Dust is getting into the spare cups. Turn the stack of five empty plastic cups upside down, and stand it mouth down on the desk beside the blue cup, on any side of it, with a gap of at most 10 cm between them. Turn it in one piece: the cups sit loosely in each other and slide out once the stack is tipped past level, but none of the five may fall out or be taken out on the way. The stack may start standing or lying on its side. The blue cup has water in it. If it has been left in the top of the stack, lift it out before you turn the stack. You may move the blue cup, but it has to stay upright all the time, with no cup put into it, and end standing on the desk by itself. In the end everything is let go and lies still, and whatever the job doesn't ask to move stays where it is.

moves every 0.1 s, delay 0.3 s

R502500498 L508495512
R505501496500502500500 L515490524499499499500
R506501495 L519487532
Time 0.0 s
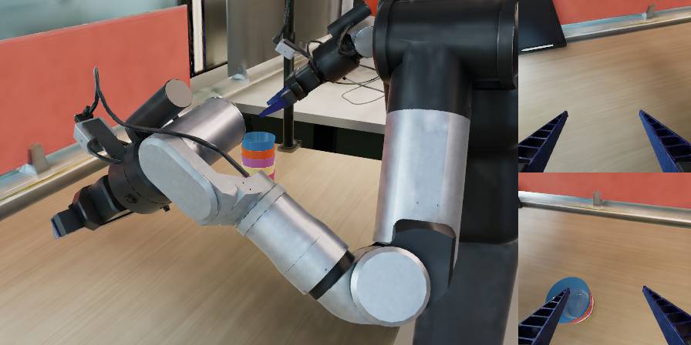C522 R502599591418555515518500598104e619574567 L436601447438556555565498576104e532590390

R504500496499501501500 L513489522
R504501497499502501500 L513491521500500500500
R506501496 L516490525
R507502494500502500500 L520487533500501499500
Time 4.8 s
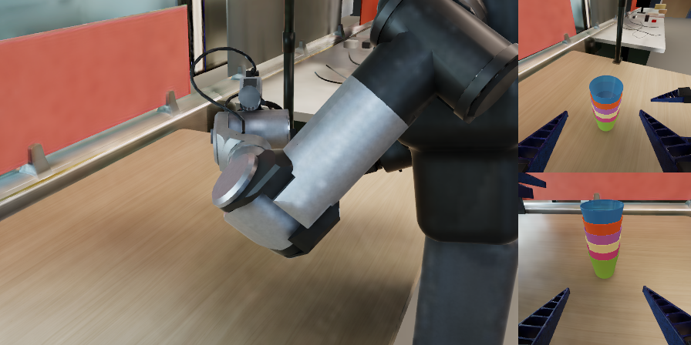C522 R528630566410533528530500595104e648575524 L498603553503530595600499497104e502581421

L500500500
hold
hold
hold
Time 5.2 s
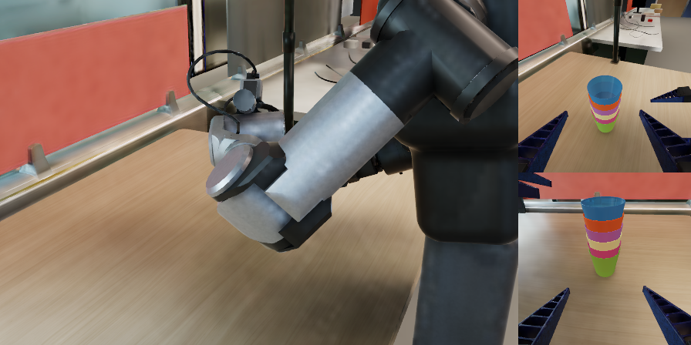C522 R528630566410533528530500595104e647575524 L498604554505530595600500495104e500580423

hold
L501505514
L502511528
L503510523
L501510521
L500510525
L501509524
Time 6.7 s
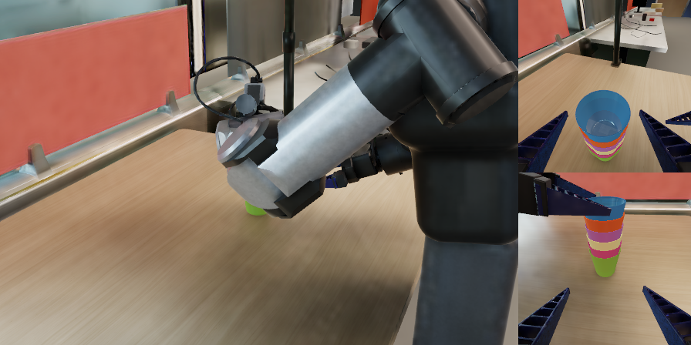C522 R528630566410533528530500596104e647575524 L499611574505529595600500495104e502577442

L501503506e496491508
L500503506
L499503504
L500501502
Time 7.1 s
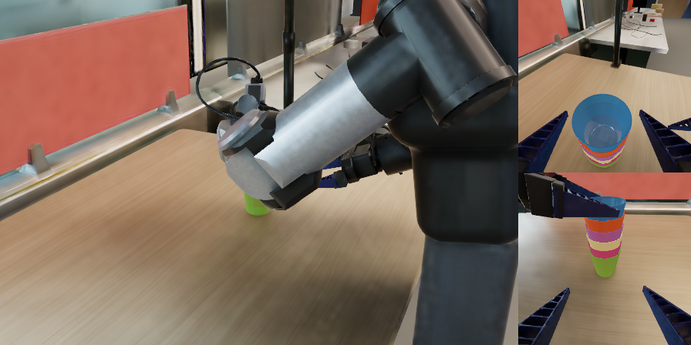C522 R528630566410533528530500596104e647575524 L500611577505529596600500495104e502575445

hold
hold
hold
L500500500500500500460
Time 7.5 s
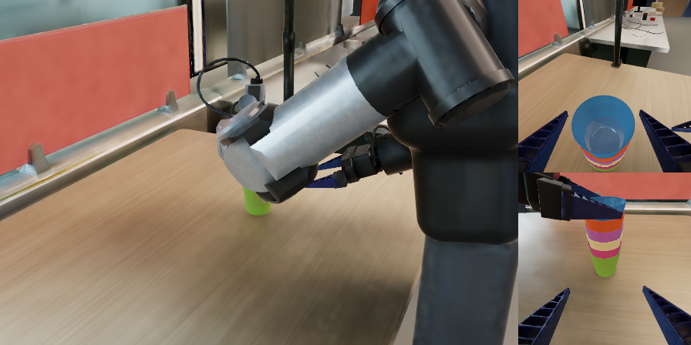C522 R528630566410533528530500596104e647575524 L500612578505529595600500495104e501573447

L500500500500500500460
L500500500500500500460
L500500500500500500460
L500500500500500500460
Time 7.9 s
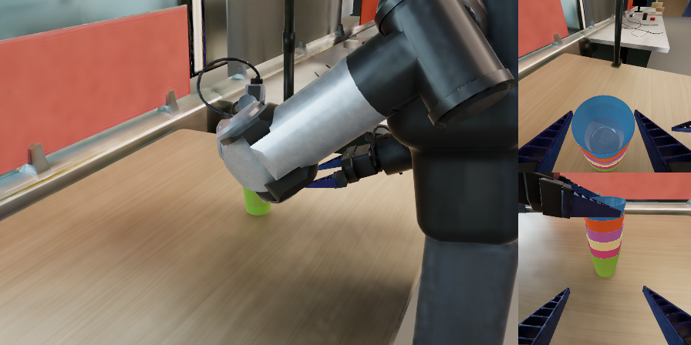C522 R528630566410533528530500596104e647575524 L500612578505529595600500495078e501573447

L500500500500500500460
L500485500
L500470500
L500460501
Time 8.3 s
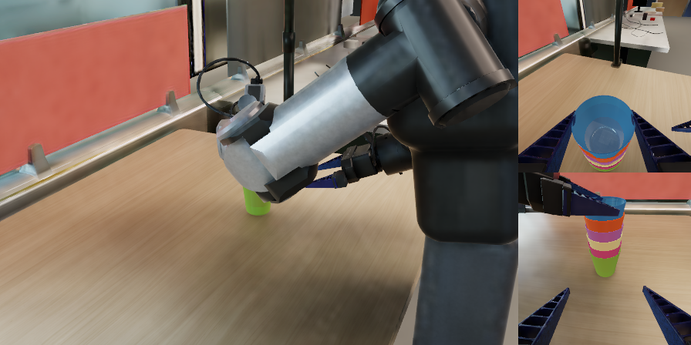C522 R528630566410533528530500596104e647575524 L500612578505529595600500495078e501573447

L500474500
L499475498
L497470495
L497463496501499500490
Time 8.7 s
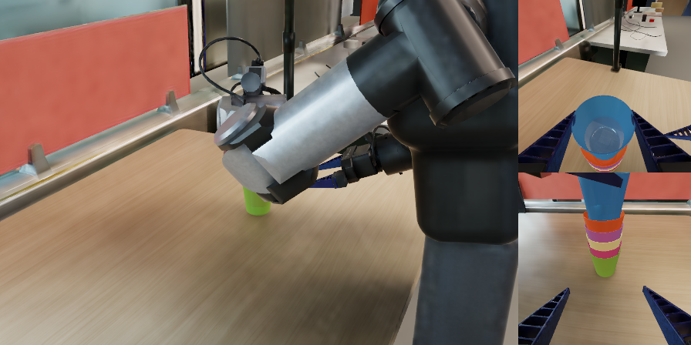C522 R528630566410533528530500596104e647575524 L500601578505529595600500494078e500573445

L493473485501495500490
L488483473501493500490
L489491472501494499490e498509474
L489497473501494499490e501510475
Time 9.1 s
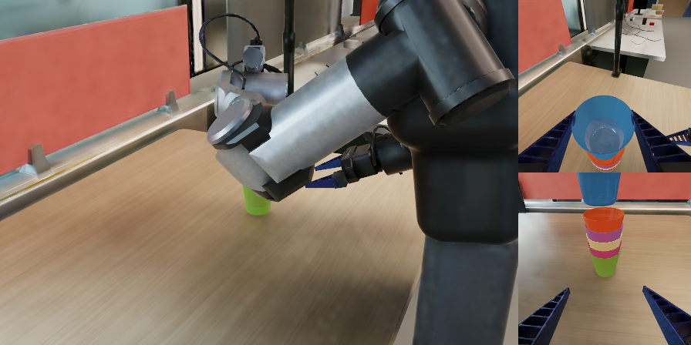C522 R528630566410533528530500596104e647575524 L498589575502530595600501498078e499573442

L488505470500493500490
L486509468500492500490
L493504480501495499490
R495502502 L493509482501496499490
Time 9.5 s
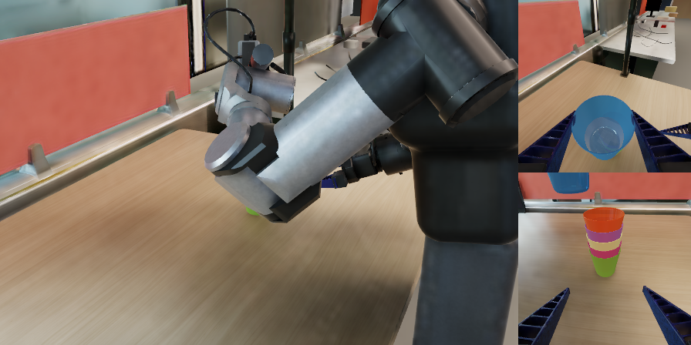C522 R528630566410533528530500596104e647575524 L493589563492530595600500508078e500578432

R491503503 L490516477501494500490
R489504504 L487522472500493499490
R493503503 L493513481500496499490
R487505505 L493516484500496500490
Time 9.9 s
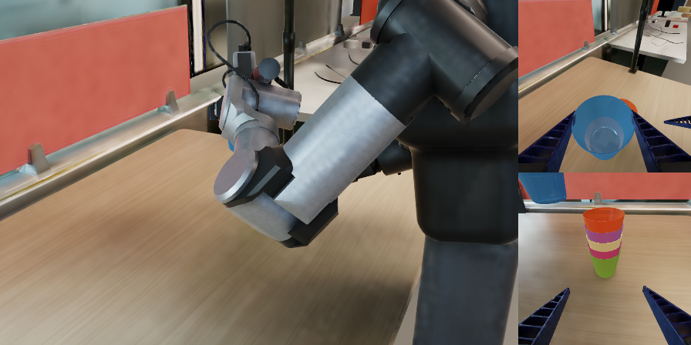C522 R526631566410533528530500596104e646576524 L488594553484529594599501516078e504583424

R479509507 L492522483501496500490
R475509509 L491530479500495499490
R483506507 L493521485499496500490
R484506507 L495522488500497499490
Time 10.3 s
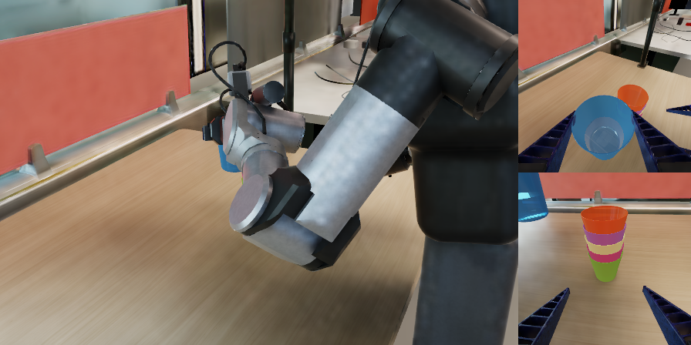C522 R520633568410533528529500596104e641581525 L486601546479529593598500522077e509587416

R481508508 L494527488501497500490
R478508509 L493536484499496500490
R485505507 L496524489
R486505507 L498524493500498499490
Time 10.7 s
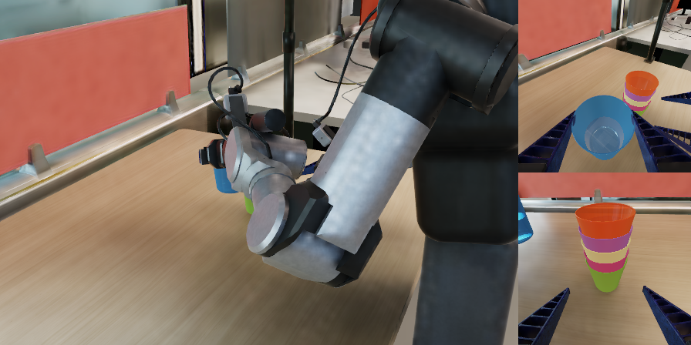C522 R512636570410533528529500596104e634586527 L483612540474529592596500527077e515590411

R484507508 L497527494
R483506507 L497531492499498499490
R487505506 L497524494
R493503505 L499514497
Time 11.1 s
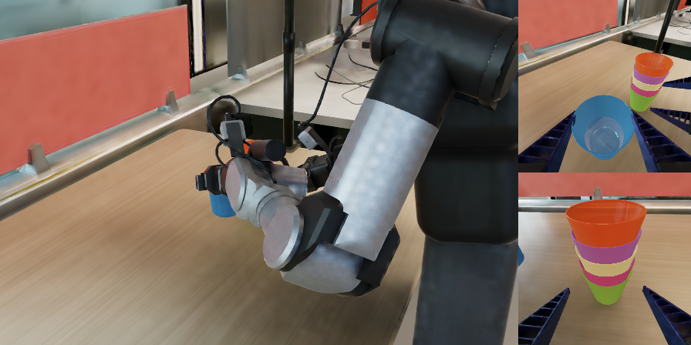C522 R505639572410533528529500596104e627590529 L481623536472529591596500530077e519592409

R493503505 L500511498
R491504505 L501511500
R491503505 L500513499
R494503505 L500510499
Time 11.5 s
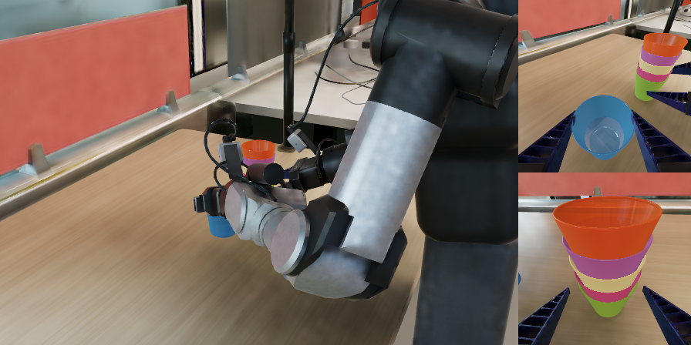C522 R500641574410533528529500596104e622592531 L480630535471529591595500531077e521593409

R495502504 L500507499e506503502
R496501503 L501506500e506503503
R496501504 L499506499
R496502504 L499506499
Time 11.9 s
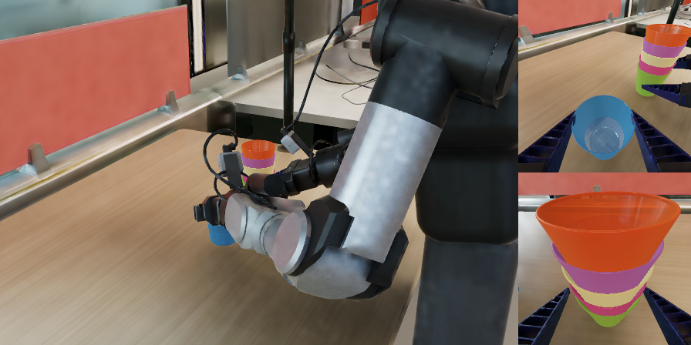C522 R497642575410533528529500596104e619593532 L480634534471530591595500530078e522593410

R496502504 L500506500
R497500503 L501503501
R499500502
R500500502
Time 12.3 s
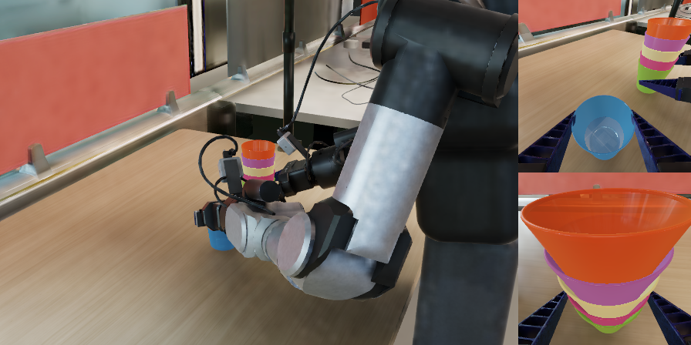C522 R495643575410533528529500596104e617594532 L480637534471530591595500531077e523594411

R501500502
R501499502
R501499502
hold
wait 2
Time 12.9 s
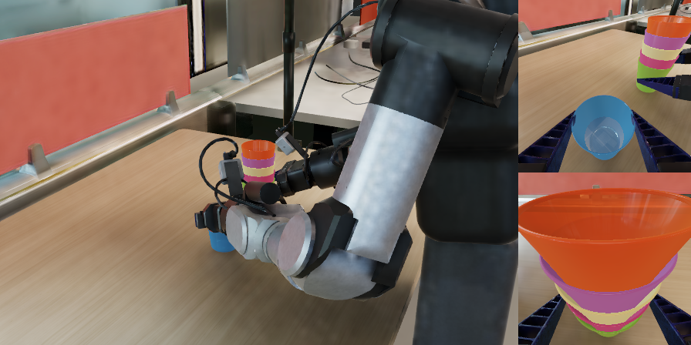C522 R495643576410533528529500596104e616594533 L480638534471530591595500531077e523594411

R500501500500500500460 L500500500500499500522
R500501500500500500460 L500500500500499500522
R500500500500500500460 L500501499500500500518
R500500500500500500460 L499502498
R500500500500500500460 L499501499
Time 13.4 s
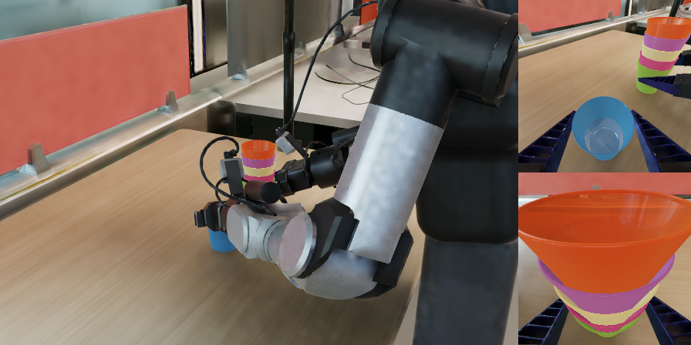C522 R495643576410533528530500596073e616594533 L481637534470529591595500531096e524594411

R500500500500500500460
hold
R500488494503497502490 L504485488500499499500
R500477487506494504490 L507470476500499497500
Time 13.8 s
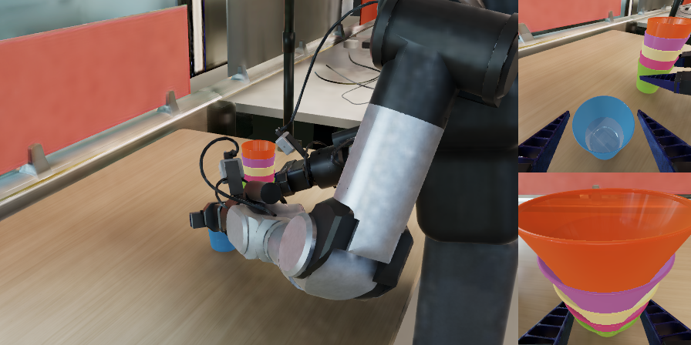C522 R495643576410533528530500596072e617594533 L480637534470529591595500531098e524594409

R499474482509490507490 L509466474499499490500
R499477481511488508490 L509469478498499484500
R499481480512488507490 L509470481498500483500
R499482478512488507490 L509472481498500483500
R499482476512488508490 L509472482498500483500
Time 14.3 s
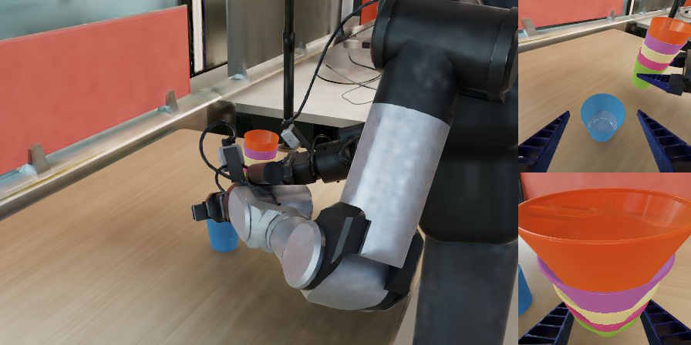C522 R495633571404521520518489598072e622591538 L484626524474536589593486533098e523591400

R498483476512487508490 L509474483498500483500
R497483475512487507490 L509476485499501483500
R497483475512488507490 L509477485499501482500
R497483473512488508490 L508479485499501482500
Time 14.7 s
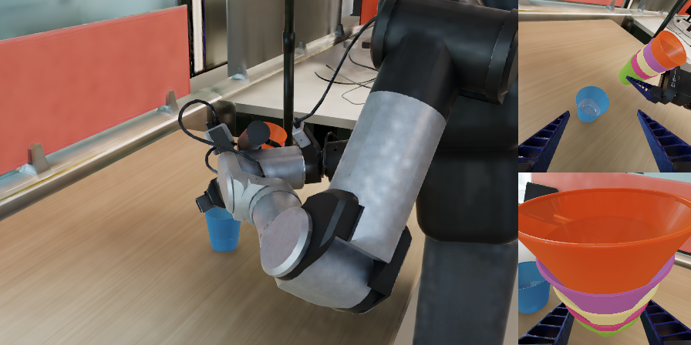C522 R494625561400508505503473596072e624586547 L488616516485545588586463534098e516584392

R497484473512488508490 L508480487499501483500e490485491
R497485473512488507490 L507483488499501483500e493488493
R497485473512488507490 L508483489500502482500
R496486474512488508490 L506486489499502483500
